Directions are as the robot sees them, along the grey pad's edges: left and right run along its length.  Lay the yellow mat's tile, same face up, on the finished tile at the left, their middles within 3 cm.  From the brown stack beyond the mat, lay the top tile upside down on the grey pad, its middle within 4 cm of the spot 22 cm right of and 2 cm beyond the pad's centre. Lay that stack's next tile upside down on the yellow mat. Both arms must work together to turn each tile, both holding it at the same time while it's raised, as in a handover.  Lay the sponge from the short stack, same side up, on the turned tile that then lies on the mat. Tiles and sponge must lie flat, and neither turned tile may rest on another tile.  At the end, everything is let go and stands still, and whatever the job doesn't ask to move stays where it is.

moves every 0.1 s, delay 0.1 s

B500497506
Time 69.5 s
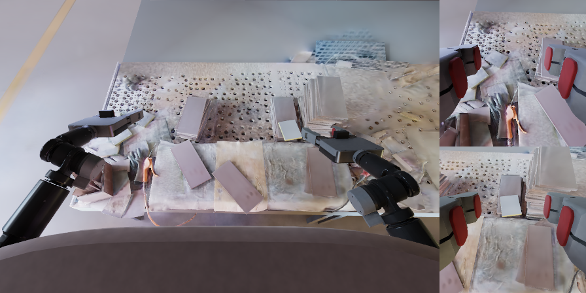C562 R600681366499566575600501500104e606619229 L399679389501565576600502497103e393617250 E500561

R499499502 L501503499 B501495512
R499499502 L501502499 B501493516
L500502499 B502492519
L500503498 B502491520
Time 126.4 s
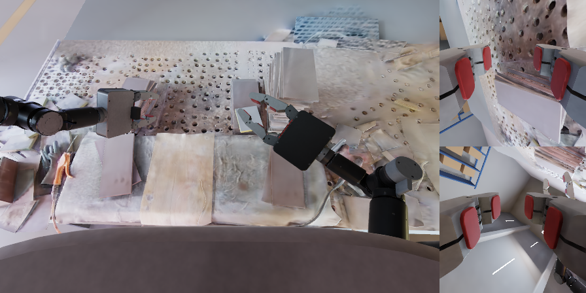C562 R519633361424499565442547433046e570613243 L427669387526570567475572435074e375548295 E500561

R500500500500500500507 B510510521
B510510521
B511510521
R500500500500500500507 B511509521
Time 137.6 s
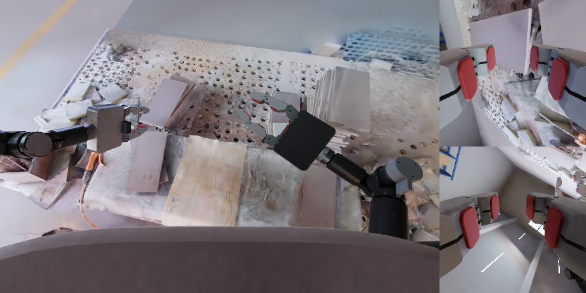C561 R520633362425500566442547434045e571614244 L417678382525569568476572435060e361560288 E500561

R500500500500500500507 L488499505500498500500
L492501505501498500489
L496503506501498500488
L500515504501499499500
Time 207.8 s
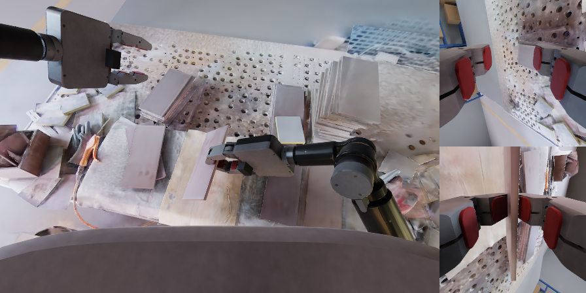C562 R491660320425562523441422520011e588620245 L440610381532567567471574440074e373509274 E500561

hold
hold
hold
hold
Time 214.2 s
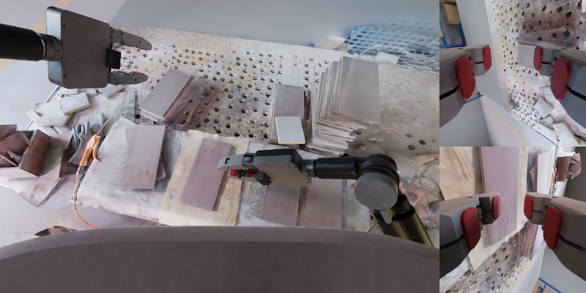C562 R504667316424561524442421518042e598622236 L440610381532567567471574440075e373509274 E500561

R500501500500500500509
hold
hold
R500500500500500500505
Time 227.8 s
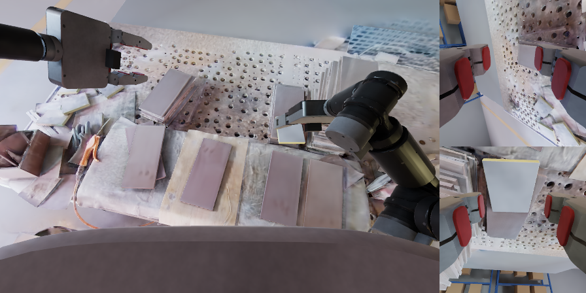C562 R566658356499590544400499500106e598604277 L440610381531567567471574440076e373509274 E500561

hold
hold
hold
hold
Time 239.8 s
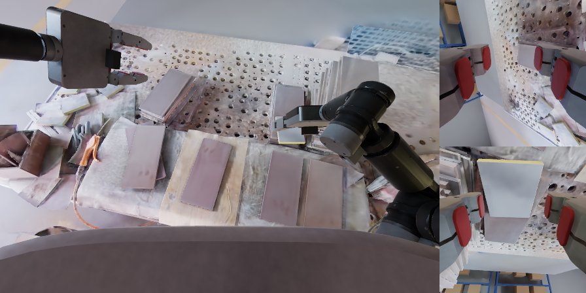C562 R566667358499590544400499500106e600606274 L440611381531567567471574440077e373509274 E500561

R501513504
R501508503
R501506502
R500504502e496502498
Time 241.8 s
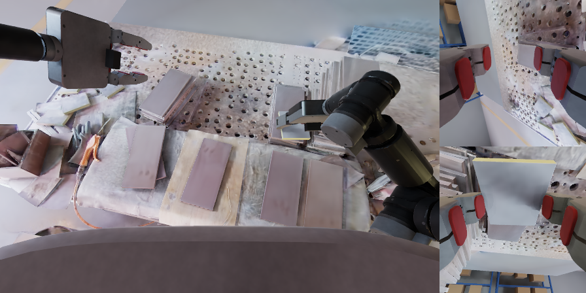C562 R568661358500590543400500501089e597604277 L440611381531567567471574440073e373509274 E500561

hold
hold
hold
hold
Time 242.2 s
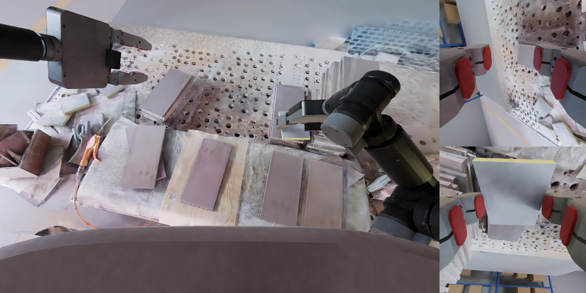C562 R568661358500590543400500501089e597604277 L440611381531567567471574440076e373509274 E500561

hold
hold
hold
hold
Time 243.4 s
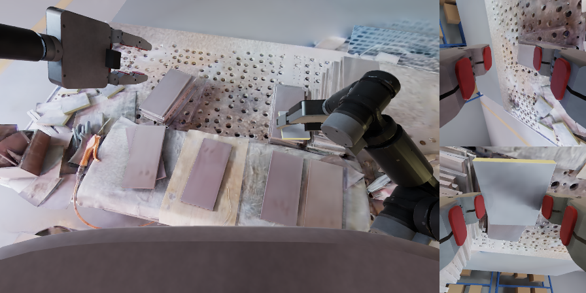C562 R568661358500590543400500501089e597604277 L440611381531567567471574440075e373509274 E500561

hold
hold
hold
hold
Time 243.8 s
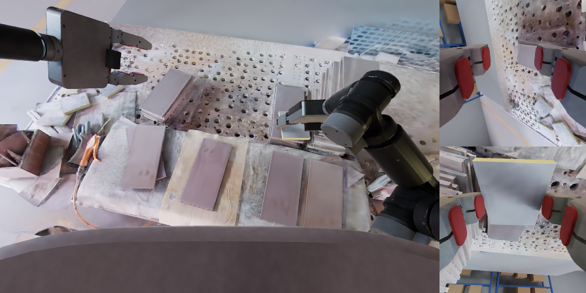C562 R568661358500590543400500501089e597604277 L440611381531567567471574440076e373509274 E500561

hold
hold
hold
hold
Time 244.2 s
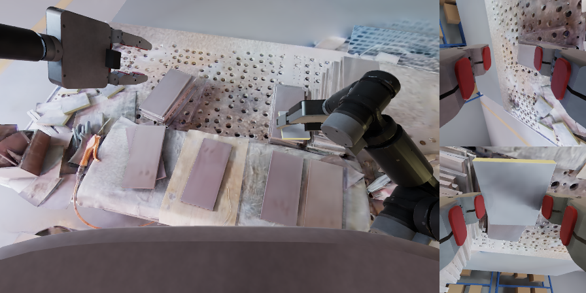C562 R568661358500590543400500501089e597604277 L440611381531567567471574440073e373509274 E500561

hold
hold
hold
hold
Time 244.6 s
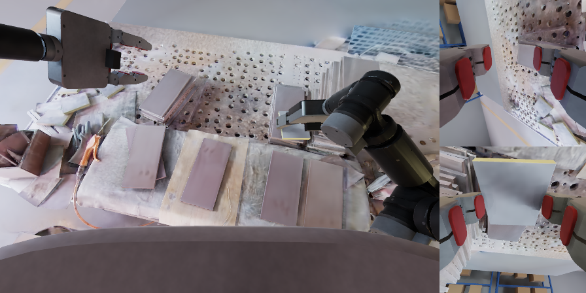C562 R568661358500590543400500501089e597604277 L440611381531567567471574440075e373509274 E500561

hold
hold
hold
hold
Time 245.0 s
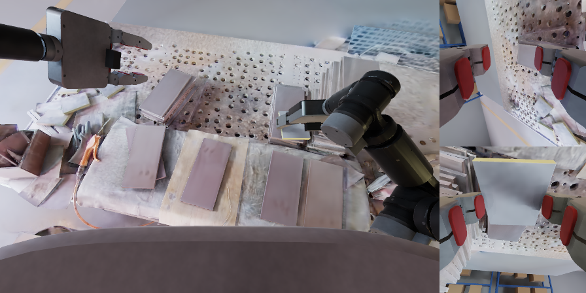C562 R568661358500590543400500501089e597604277 L440611381531567567471574440076e373509274 E500561

hold
hold
hold
hold
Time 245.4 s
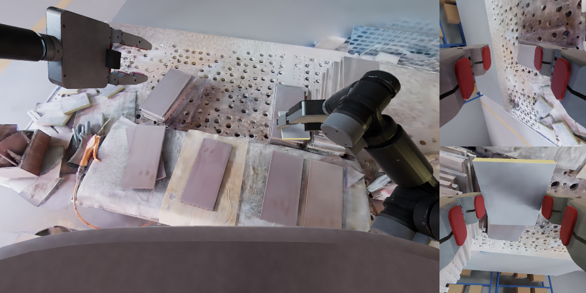C562 R568661358500590543400500501089e597604277 L440611381531567567471574440074e373509274 E500561

hold
hold
hold
hold
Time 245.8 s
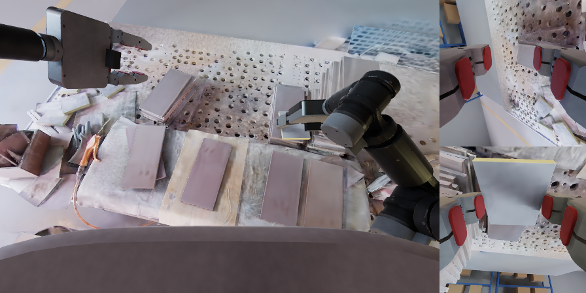C562 R568661358500590543400500501089e597604277 L440611381531567567471574440077e373509274 E500561

hold
hold
hold
hold
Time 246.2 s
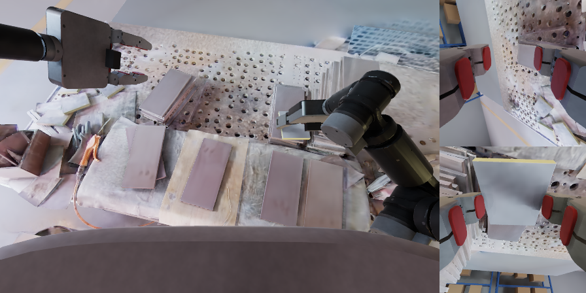C562 R568661358500590543400500501089e597604277 L440611381531567567471574440076e373509274 E500561

hold
hold
hold
hold
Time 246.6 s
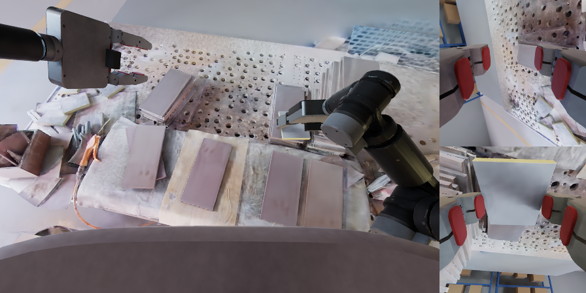C562 R568661358500590543400500501089e597604277 L440611381531567567471574440076e373509274 E500561

hold
hold
hold
hold
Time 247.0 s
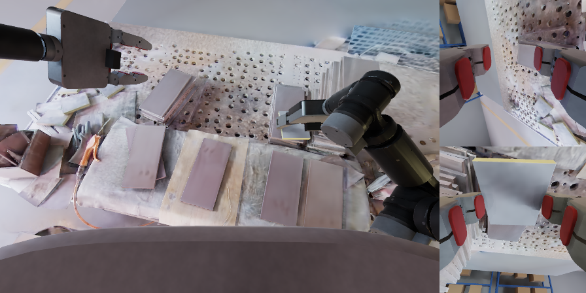C562 R568661358500590543400500501089e597604277 L440611381531567567471574440074e373509274 E500561

hold
hold
hold
hold
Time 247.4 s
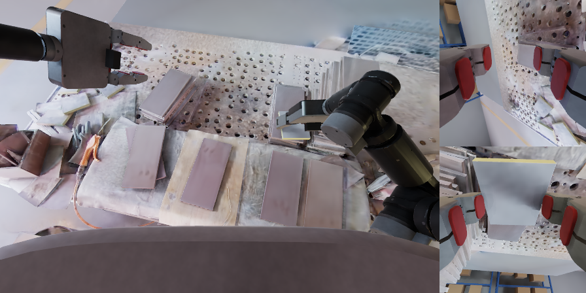C562 R568661358500590543400500501089e597604277 L440611381531567567471574440077e373509274 E500561

hold
hold
hold
hold
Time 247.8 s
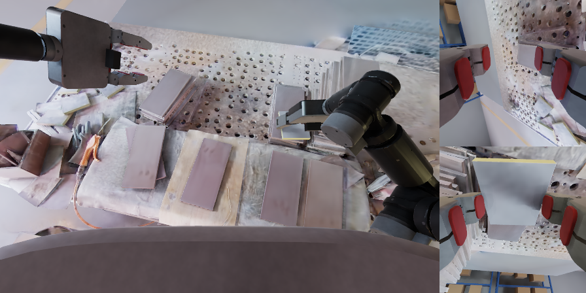C562 R568661358500590543400500501089e597604277 L440611381531567567471574440076e373509274 E500561

hold
hold
hold
hold
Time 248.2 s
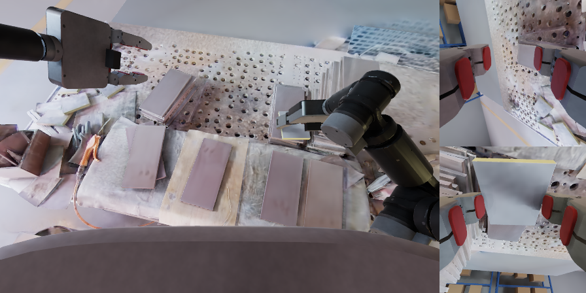C562 R568661358500590543400500501089e597604277 L440611381531567567471574440074e373509274 E500561

hold
hold
hold
hold
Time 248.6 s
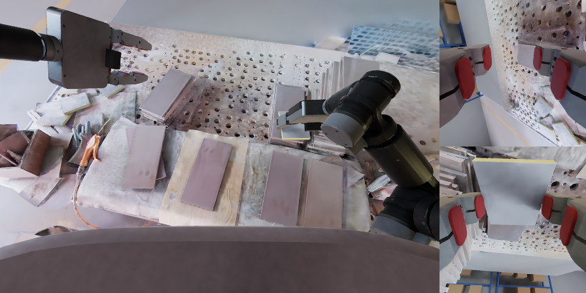C562 R568661358500590543400500501089e597604277 L440611381531567567471574440075e373509274 E500561

hold
hold
hold
hold
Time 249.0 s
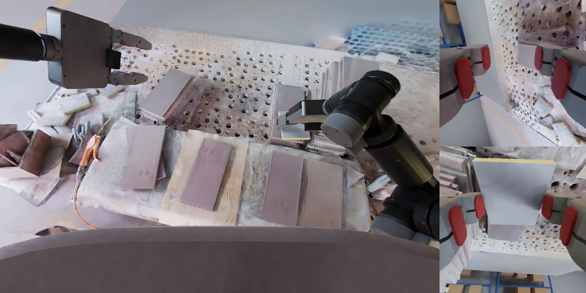C562 R568661358500590543400500501089e597604277 L440611381531567567471574440076e373509274 E500561

hold
hold
R481502493500491500500
R462503486500482500500
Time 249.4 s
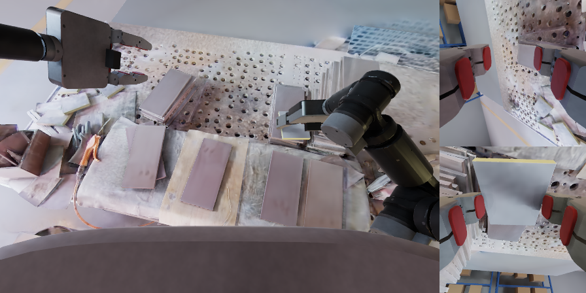C562 R567661358500590543400500498089e597604276 L440611381531567567471574440074e373509274 E500561

R447504480500475501500
R441504478500472501500
R437505475500470500500e482505494
R433505474500468500500e476503494
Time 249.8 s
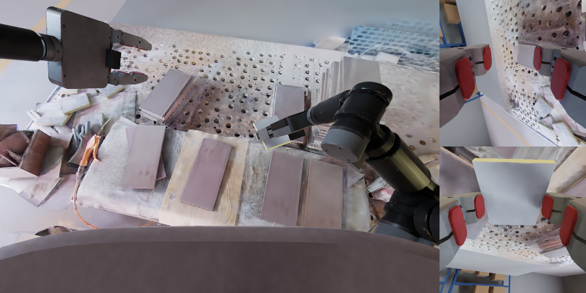C562 R543662350482590540408500460089e596605276 L440611381531567567471574440075e373509274 E500561

R427504473500467501500
R431504474500467500500
R436505476500470500500e475489506
R440505479500472500500e471488505
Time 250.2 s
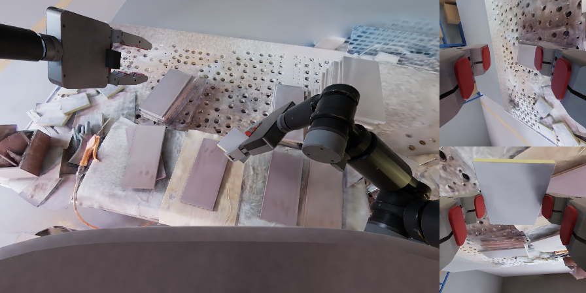C562 R510665337464590525444500417089e587602277 L440611381531567567471574440075e373509274 E500561

R449507481499477501500
R460506486500482501500
R476508492500489500500
R490511496500495499500
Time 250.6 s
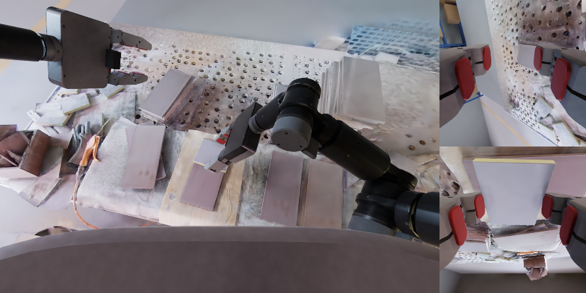C562 R493668331457589513468499405089e579598279 L440611381531567567471574440074e373509274 E500561

R495517498
R498523499
R501523499
R501521499
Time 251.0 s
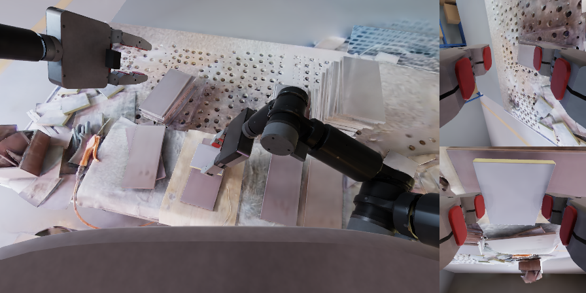C562 R490676330457589512471499404089e578598278 L440611381531567567471574440077e373509274 E500561

R501516499
R501512500
R500506500500500500522
R500501500500500500522
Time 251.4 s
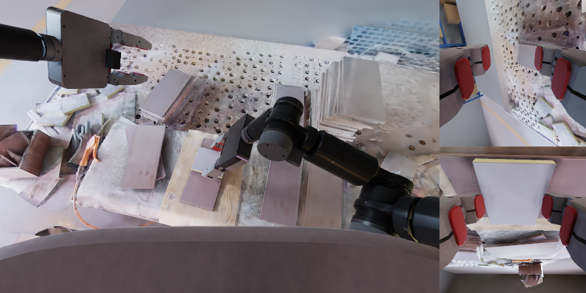C562 R490681330457590512471499404100e578600277 L440611381531567567471574440075e373509274 E500561

R500494500500500500506
R500489500
R499474500
R500461500e493492505
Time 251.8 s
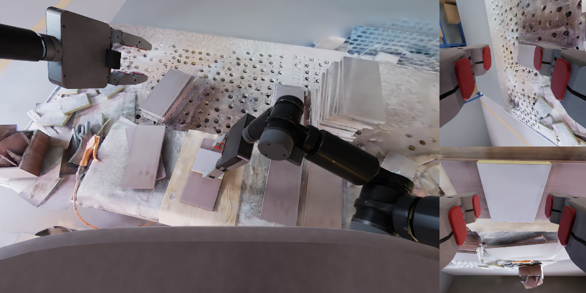C562 R492677330459590512471499404106e578599278 L440611381531567567471574440073e373509274 E500561

R499464501e493491505
R498471501
R499486501
R499496501
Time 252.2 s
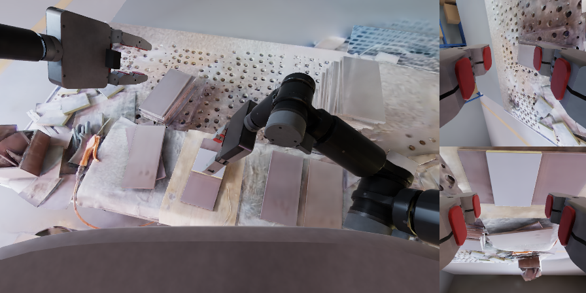C562 R491665330458590512472500404106e576596280 L440611381531567567471574440075e373509274 E500561

hold
hold
hold
hold
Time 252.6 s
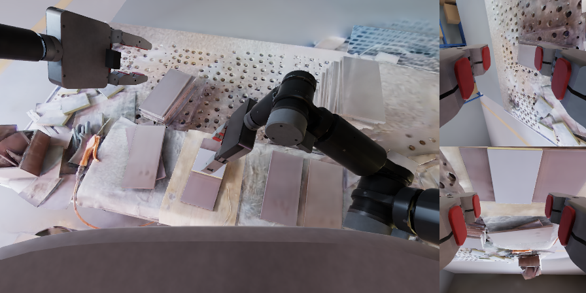C562 R491664330458590512472500404106e576595280 L440611381531567567471574440076e373509274 E500561

hold
hold
hold
hold
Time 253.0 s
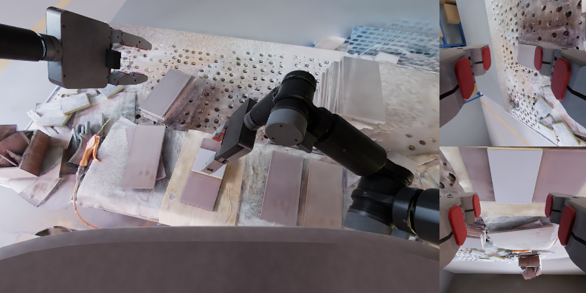C562 R491664330458590512472500404106e576595280 L440611381531567567471574440075e373509274 E500561

hold
hold
hold
hold
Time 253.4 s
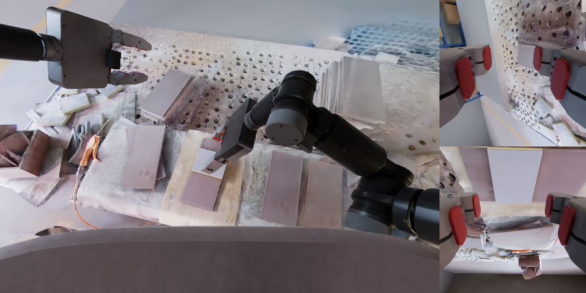C562 R491664330458590512472500404106e576595280 L440611381531567567471574440077e373509274 E500561

hold
hold
hold
hold
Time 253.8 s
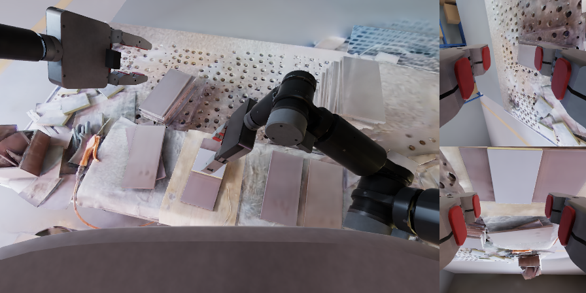C562 R491664330458590512472500404106e576595280 L440611381531567567471574440076e373509274 E500561

hold
hold
hold
hold
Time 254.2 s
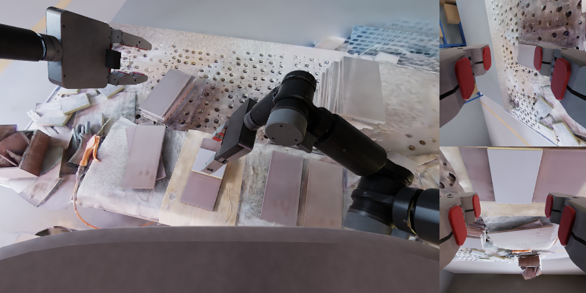C562 R491664330458590512472500404106e576595280 L440611381531567567471574440074e373509274 E500561

hold
hold
hold
hold
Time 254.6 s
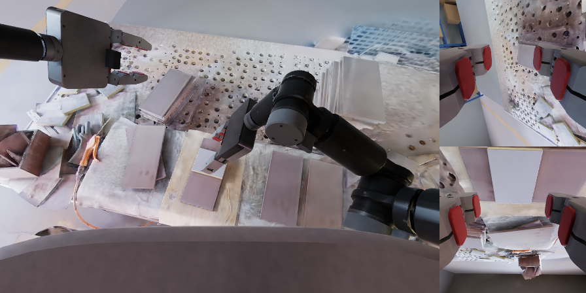C562 R491664330458590512472500404106e576595280 L440611381531567567471574440075e373509274 E500561

hold
hold
hold
hold
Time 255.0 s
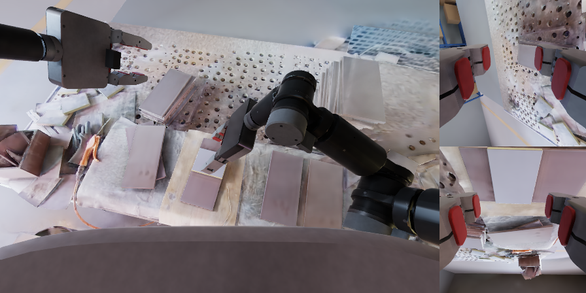C562 R491664330458590512472500404106e576595280 L440611381531567567471574440076e373509274 E500561

hold
hold
hold
hold
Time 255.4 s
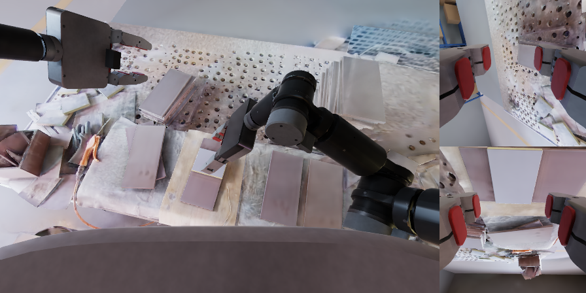C562 R491664330458590512472500404106e576595280 L440611381531567567471574440075e373509274 E500561

hold
hold
hold
hold
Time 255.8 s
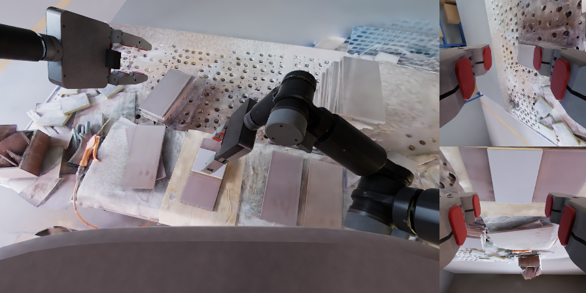C562 R491664330458590512472500404106e576595280 L440611381531567567471574440075e373509274 E500561

hold
hold
hold
hold
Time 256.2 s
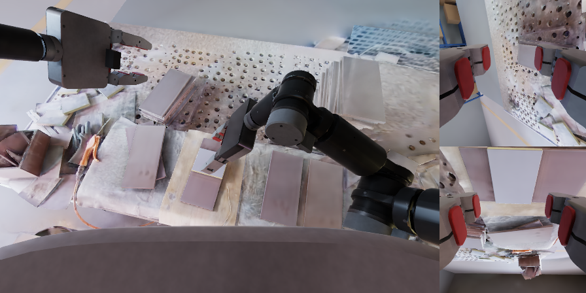C562 R491664330458590512472500404106e576595280 L440611381531567567471574440077e373509274 E500561

hold
hold
hold
hold
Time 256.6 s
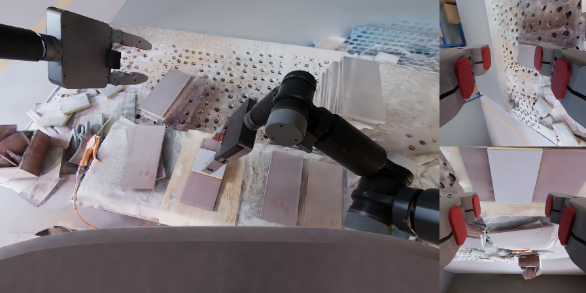C562 R491664330458590512472500404106e576595280 L440611381531567567471574440075e373509274 E500561

hold
hold
hold
hold
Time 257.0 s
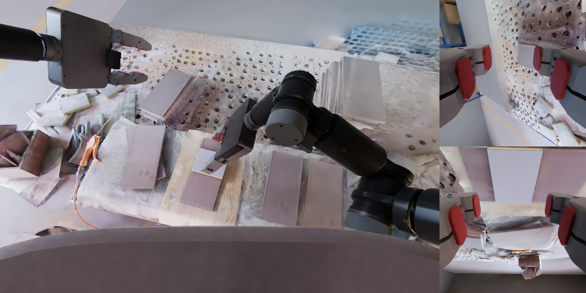C562 R491664330458590512472500404106e576595280 L440611381531567567471574440077e373509274 E500561

hold
hold
hold
hold
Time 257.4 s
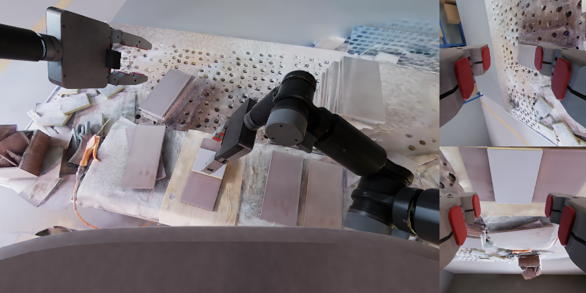C562 R491664330458590512472500404106e576595280 L440611381531567567471574440076e373509274 E500561

hold
hold
hold
hold
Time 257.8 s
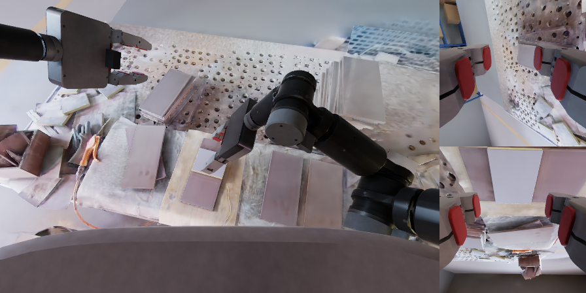C562 R491664330458590512472500404106e576595280 L440611381531567567471574440074e373509274 E500561

hold
hold
hold
hold
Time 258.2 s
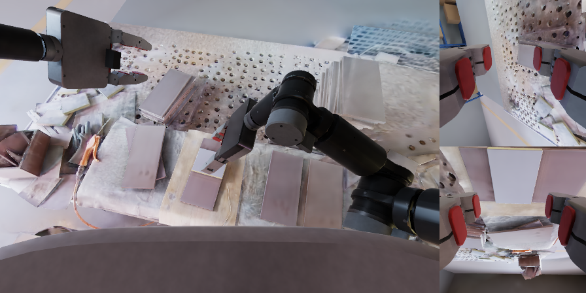C562 R491664330458590512472500404106e576595280 L440611381531567567471574440075e373509274 E500561

hold
hold
hold
hold
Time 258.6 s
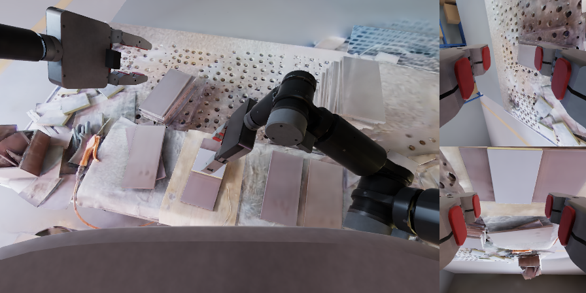C562 R491664330458590512472500404106e576595280 L440611381531567567471574440075e373509274 E500561

hold
hold
hold
hold
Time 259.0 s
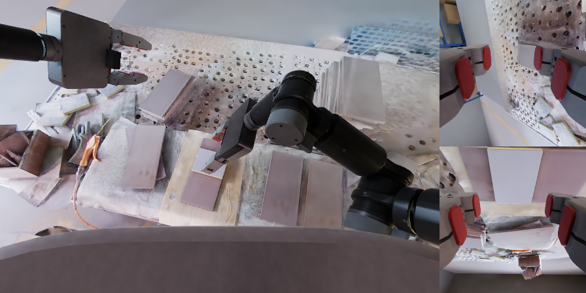C562 R491664330458590512472500404106e576595280 L440611381531567567471574440074e373509274 E500561

hold
hold
hold
hold
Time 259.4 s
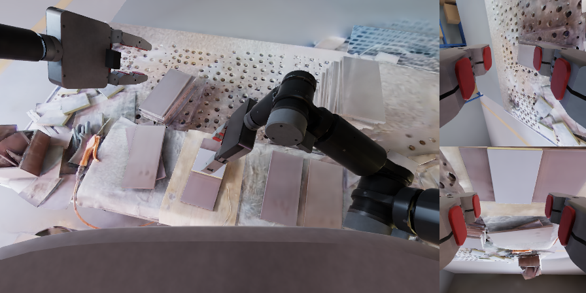C562 R491664330458590512472500404106e576595280 L440611381531567567471574440077e373509274 E500561

hold
hold
hold
hold
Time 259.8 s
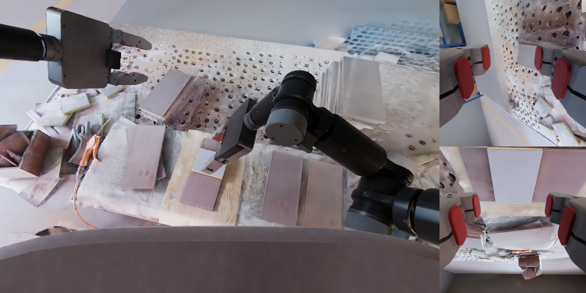C562 R491664330458590512472500404106e576595280 L440611381531567567471574440076e373509274 E500561

hold
hold
hold
hold
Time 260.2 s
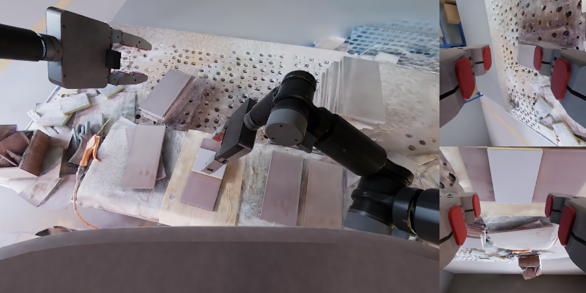C562 R491664330458590512472500404106e576595280 L440611381531567567471574440074e373509274 E500561

done
